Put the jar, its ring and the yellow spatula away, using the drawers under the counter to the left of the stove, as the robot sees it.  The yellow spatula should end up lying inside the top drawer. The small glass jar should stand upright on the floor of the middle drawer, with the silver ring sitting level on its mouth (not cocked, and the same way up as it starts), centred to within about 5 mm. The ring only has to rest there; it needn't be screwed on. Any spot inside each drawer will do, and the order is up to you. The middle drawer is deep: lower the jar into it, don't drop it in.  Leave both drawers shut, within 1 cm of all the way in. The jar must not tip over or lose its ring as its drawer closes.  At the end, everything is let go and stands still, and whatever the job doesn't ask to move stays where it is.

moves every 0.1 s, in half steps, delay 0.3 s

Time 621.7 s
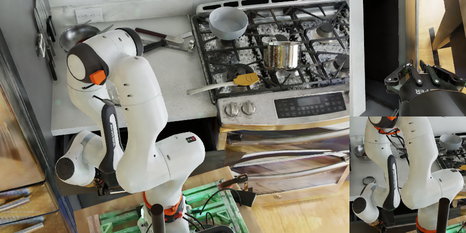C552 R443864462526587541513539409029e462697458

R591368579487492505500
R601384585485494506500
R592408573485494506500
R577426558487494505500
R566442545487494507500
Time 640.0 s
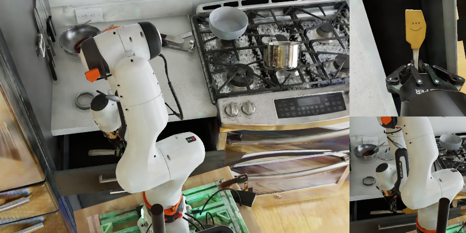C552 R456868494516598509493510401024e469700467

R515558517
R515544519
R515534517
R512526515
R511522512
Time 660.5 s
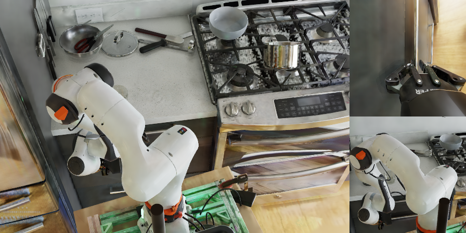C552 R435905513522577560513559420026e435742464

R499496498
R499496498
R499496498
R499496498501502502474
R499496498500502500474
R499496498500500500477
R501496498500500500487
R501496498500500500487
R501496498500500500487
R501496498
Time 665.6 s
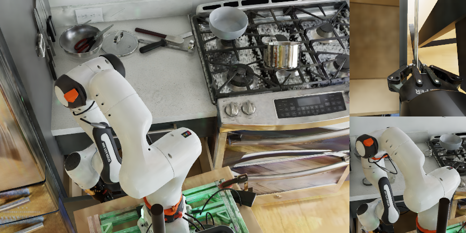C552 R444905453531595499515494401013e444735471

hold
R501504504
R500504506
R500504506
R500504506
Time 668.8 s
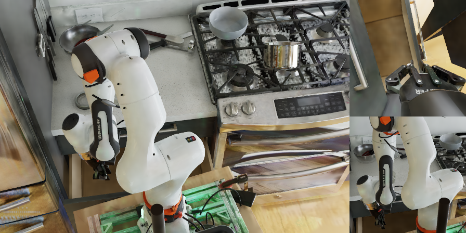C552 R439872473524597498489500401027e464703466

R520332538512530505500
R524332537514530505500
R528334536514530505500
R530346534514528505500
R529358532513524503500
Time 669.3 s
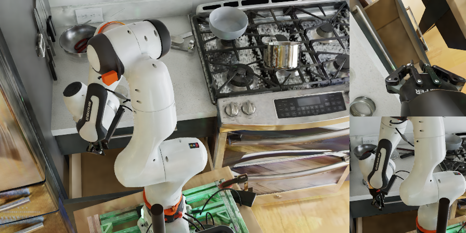C552 R438846485517598497465504407027e478685452

R525400518513514501500
R522440507508506498500
R519474495
R514492492
R511498495
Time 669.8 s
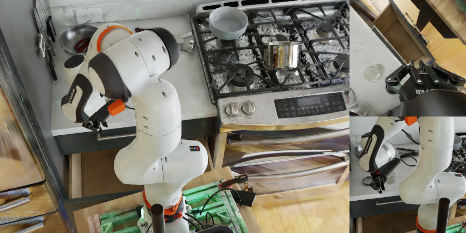C552 R439822492513599501448508415027e483674428

R508496498
R506494498
R504494499
R504494499
R502496499
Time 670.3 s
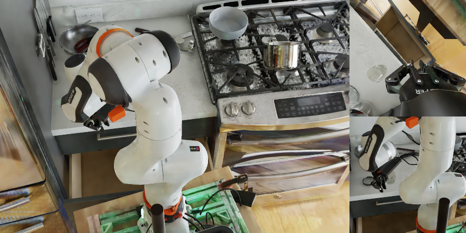C552 R441821491514599501448509415027e483673424

hold
hold
hold
hold
hold
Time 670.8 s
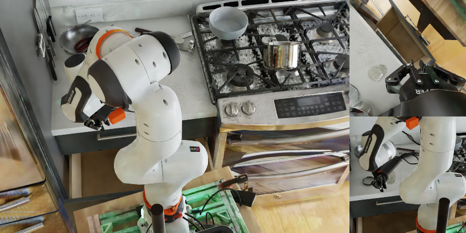C552 R441820491514599502448509415027e483673423

R493498514501508504500e501502510
R482494548501526510500e503506536
R471488601500554516500e502514572
R468490660500584523500e498528612
R479506702498604523500e490544650
R506530726496614518500e478560669
R533550727494610510500e468572670
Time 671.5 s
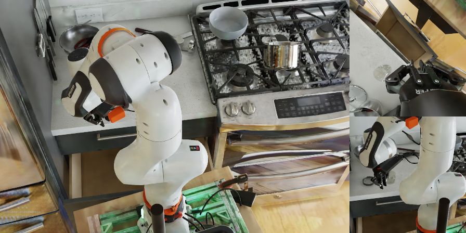C552 R440817498510600502436508423027e484674426

R547560701497596503500e461574651
R538558651498570499500e463566617
R518546590497542497500e468548577
R500532546497524495500
R493522520497514495500
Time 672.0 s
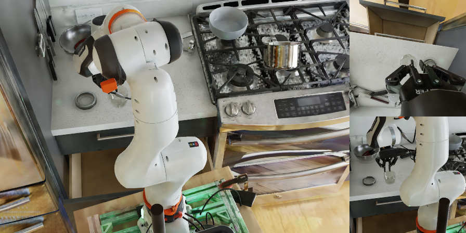C552 R446816534498600501403499476027e483680445

R495516512497508495500
R501516510499506496500
R505516511499506496500
R504518509499504496500
R502514508
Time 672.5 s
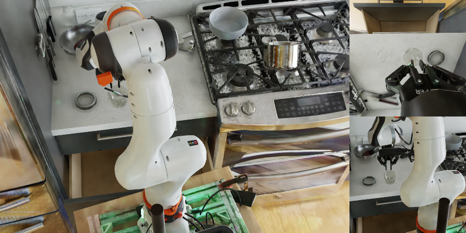C552 R447819542499600501401499488027e481684452

R499510504
R499504502
R501498502
R502496499
R504496499
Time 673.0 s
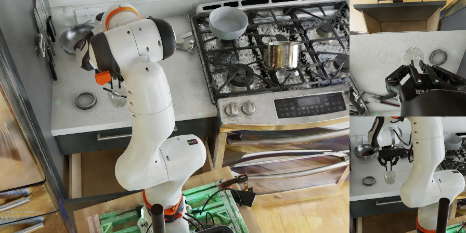C552 R447822543500600500400500491027e479685454

R503496497
R503496497
R503496497
R503496497
R503496497
R503496497
R505516495
R506530492
R508542492
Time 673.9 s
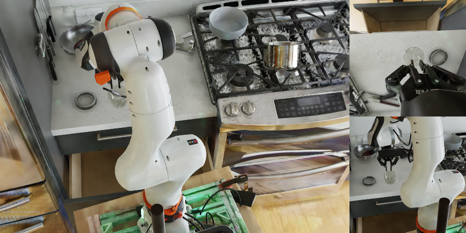C552 R447822543500600500400500490027e479686454

R507544496
R505544503
R502542506
R500540508
R500538508
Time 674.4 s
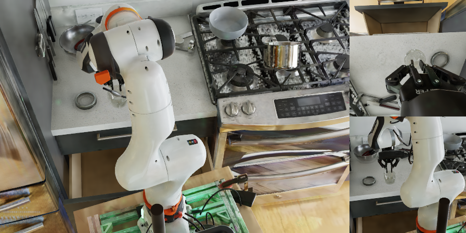C552 R448825541501600498400501490027e479686455

R500536508
R500534508
R498532509
R498526509
R498522509
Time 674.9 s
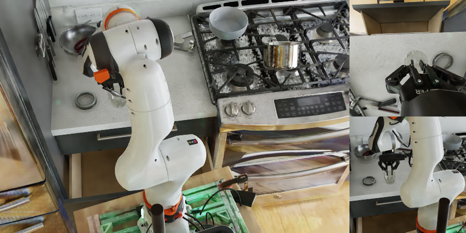C552 R448830541501600498400501490027e478688457

R498518509
R499514511
R499514511
R499514511
R500514506
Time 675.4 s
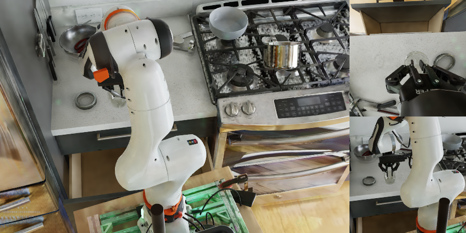C552 R448831541501600498400501490027e478689458

R501510504
R501506502
hold
hold
R498496499
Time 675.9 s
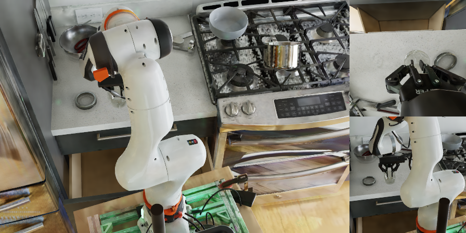C552 R448833542501600500400501490027e477690459

R498496499
R498496499
R498496499
R498496499
R498496499
R499496498
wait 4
R501498498498500501540
R501500496498500501540
R501500496498500501540
R501500496498500501536
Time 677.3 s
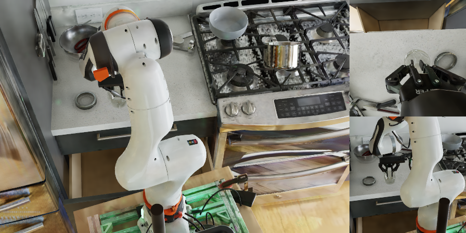C552 R448833543500600501400500490028e477690460

R499500496498500501527
R499500496498502501527
R499500496498502501527
R499500496498502501527
R499500496498502501527
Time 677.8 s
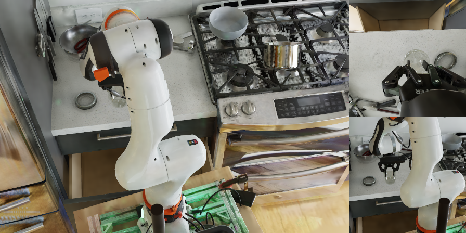C552 R448833543500600500400500490048e478690460

R499500496500502500527
R499500498500502500527
R499476498500502500527
R499450498500502500527
R498426501500502500527
R497408503502502501527
R497426503502502501527
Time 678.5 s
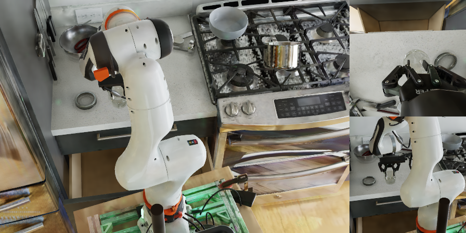C552 R448833542501600499400501490048e478689459

R499452502502502501527
R500480500502502499527
R500496500502500499527
R499502502502500499527
R498500507502502499527
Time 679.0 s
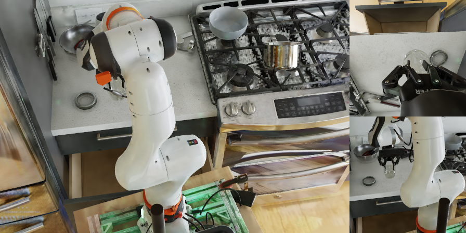C552 R448821542500600499400500490048e480685453

R498498509502500499527
R498498509502500499527
R498498509502500499527
R498498509502500499527
R498498509502500499527
R498498507502500499527
R499500504502502499527
R499502504502502499527
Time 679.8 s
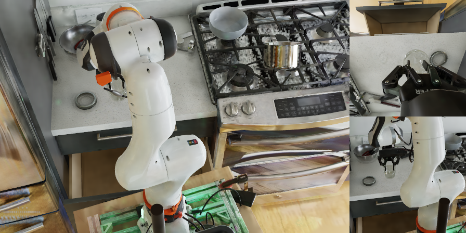C552 R448821541500600499400500490048e480685453

R501502504502500499527
R502502501500500500527
R502502501500500500527
R502502501500500500527
R502504499500500500527
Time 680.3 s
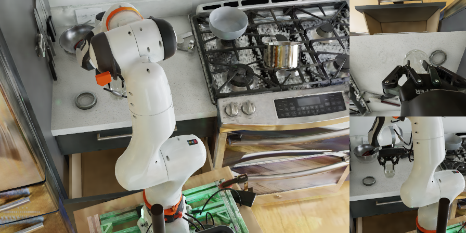C552 R448820542500600500400500491048e480685453

R500504500500500500527
R500502500500500500527
R500502500500500500527
R519502476500500500527
R537502453500500500527
R545500445500500500527
R555492428500498500527
R562482420501496502527
R570478411501496502527
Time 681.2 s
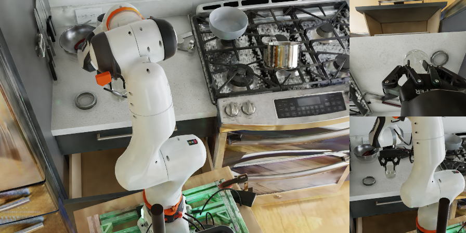C552 R450822540501600500400501492048e481684452

R559478425501496502527
R558478423502496501527
R559480418502496501527
R566482412502496501527
R555482426502496501527
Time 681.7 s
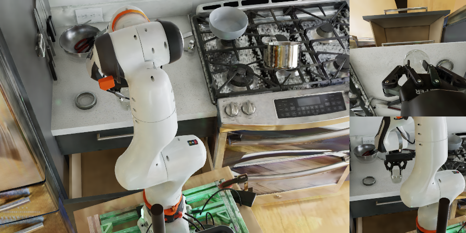C552 R460822529501600499400501492048e484680445

R559482425502496501527
R561480424502496501527
R567482416502494501527
R556482431502494501527
R558488429502494501527
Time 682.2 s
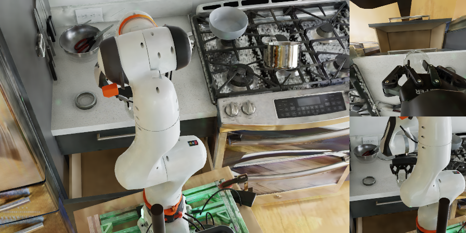C552 R468822519501600499400501493048e488676437

R559496427502496501527
R565502419502496499527
R555502434504496499527
R549520442504494499527
R543538450504494499527
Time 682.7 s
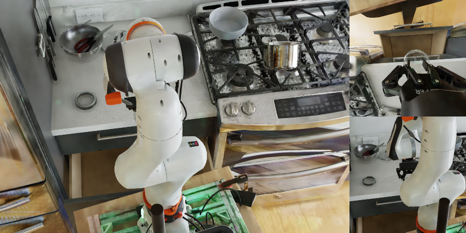C552 R478822506500600499400500493048e493673427

R544558449502494499527
R537550461502494499527
R528564474500494500527
R519578487500496500527
R514592492500496500527
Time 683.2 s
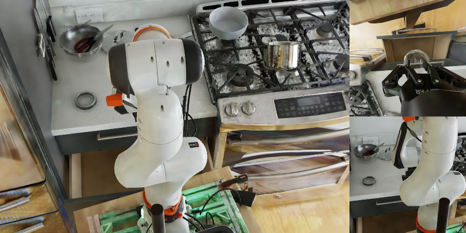C552 R485828496500600500400500493048e494673426

R511582495498496499527
R505590497498496499527
R503594503498498499527
R502602508498498501527
R502584506498498501527
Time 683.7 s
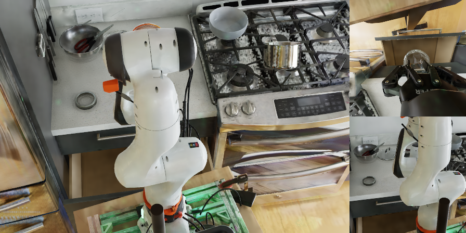C552 R488840493500600501400500492048e491677440

R500590506499498502527
R498594507499498502527
R497602505499498502527
R497586505499498502527
R495590503499498502527
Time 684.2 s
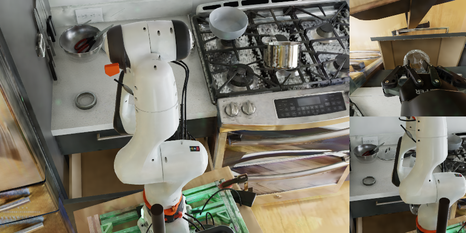C552 R489855493502600501400502491048e489687459

R493594504499498502527
R493602506499498504527
R491584504499498504527
R491590504499496504527
R491594504501496504527
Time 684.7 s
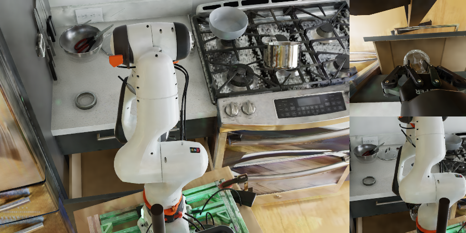C552 R490868493502600500400502492048e490700472

R489602505502496506527
R490584503502496506527
R492590502500498506527
R490592503499498504527
R491600504499498504527
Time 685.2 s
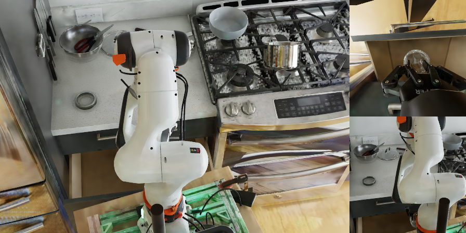C552 R490885493503600500400503492048e490717484

R491582504501498504527
R493588504501496504527
R493592504501496504527
R495602503501496504527
R495584505501498504527
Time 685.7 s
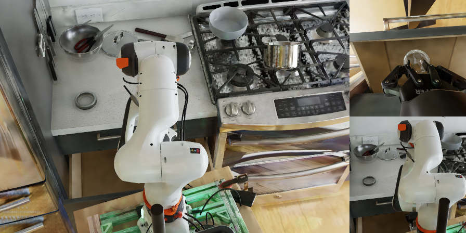C552 R489900493502600499400502492048e491733490

R494588510501498504527
R492592517501498504527
R492598523503498503527
R491582519501498504527
R489586521501498504527
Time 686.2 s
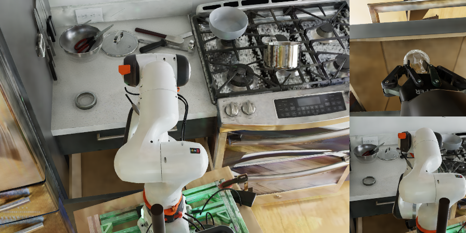C552 R489914493502600499400502492048e491748492

R488588526499496502527
R486596535499496502527
R489580528497498503527
R487586520497498503527
R488588511497498503527
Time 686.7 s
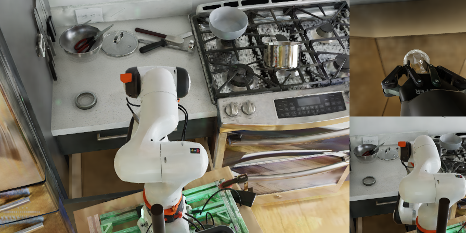C552 R489928498501600501400502492048e491762492

R490590509497498503527
R491582506497498503527
R492574502497500503527
R492564500497500503527
R491554498497500503527
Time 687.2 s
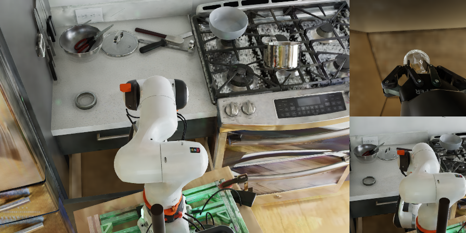C552 R488942502501600501400501491048e490774489

R491544498496500501527
R491532496496500501527
R491528496496500501527
R490526494497502503527
R492526494497502503527
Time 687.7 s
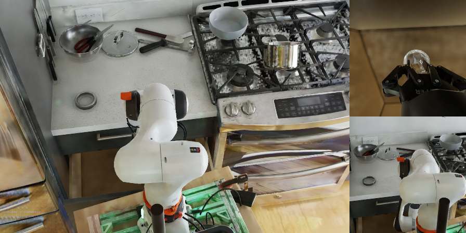C552 R488951503501600502400501490048e490783486

R494528491497502503527
R494526491494502502527
R494520491494502502527
R492514494494502502527
R492510494495502503527
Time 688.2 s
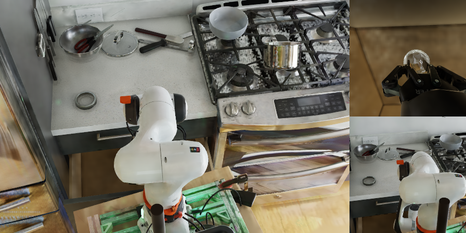C552 R488954503501600502401502490048e489786485

R492508492495502503527
R493508489495502503527
R494506491497504503527
R497504495499502502527
R497502497498502501527
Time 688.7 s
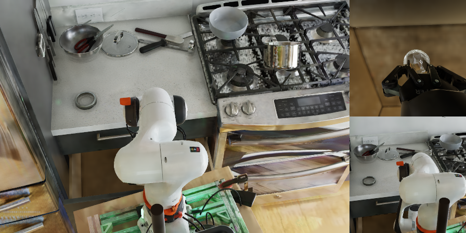C552 R488956503501600501401501489049e489788484

R497502497498502501527
R499502496498502501527
R499502496498500501527
R499502496498500501527
R499502496498500501527
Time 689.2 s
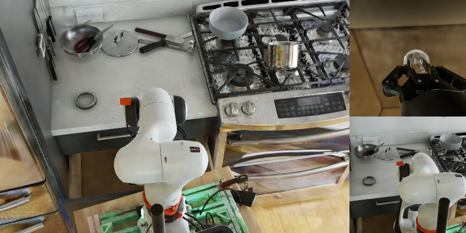C552 R488956503501600500400501491049e489788484

R499502496498500501527
R499502496498500501527
R499502496498500501527
R499502496498500501527
R499502496498500501476
R499502496498500501476
R499502496498500501476
R499502496
R499502496
R498502499500500500483
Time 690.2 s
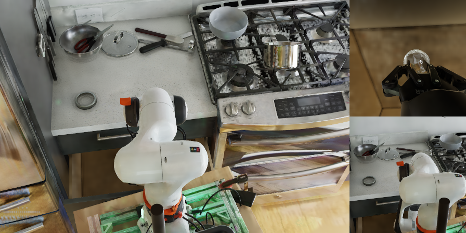C552 R488956503501600500400501491049e489788484

R498500501502500499492
hold
R500500500500500500500
hold
hold
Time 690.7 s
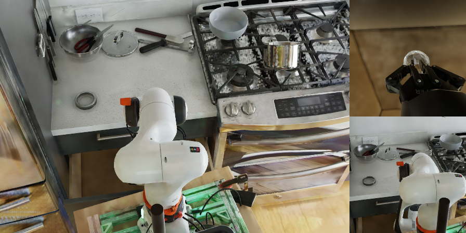C552 R487956502501600499400501491024e489788484

hold
R500462500
R500426500
R502378491
R501338481
R502360475
R502348454
R504340437
R503372441
R502356446
